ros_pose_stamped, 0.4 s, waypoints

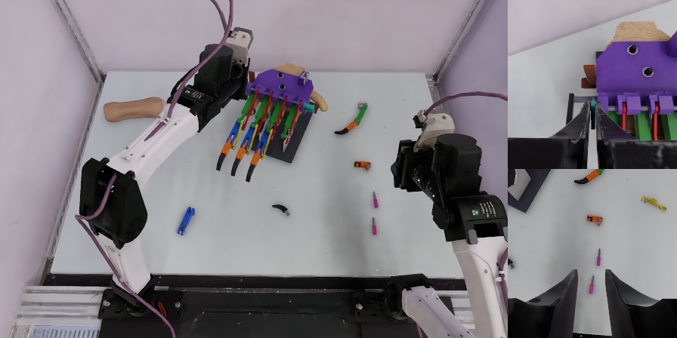R 242 -284 268, 83 7 -55, 9 -100 0, 28. L 494 65 266, 85 -34 -39, -37 -93 1, 4. Camera -174 18 958, 51 2 -86, 2 -100 -1
right_pose: {position: {x: 0.2417, y: -0.2837, z: 0.2676}, orientation: {x: -0.880, y: -0.039, z: -0.473, w: 0.020}}
right_gripper: {position: 0.0280}
left_pose: {position: {x: 0.4940, y: 0.0653, z: 0.2662}, orientation: {x: 0.819, y: -0.156, z: 0.541, w: 0.108}}
left_gripper: {position: 0.0035}

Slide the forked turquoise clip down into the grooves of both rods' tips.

right_pose: {position: {x: 0.2418, y: -0.2837, z: 0.2676}, orientation: {x: -0.880, y: -0.039, z: -0.473, w: 0.020}}
right_gripper: {position: 0.0289}
left_pose: {position: {x: 0.4953, y: 0.0633, z: 0.2624}, orientation: {x: 0.818, y: -0.156, z: 0.542, w: 0.110}}
left_gripper: {position: 0.0000}
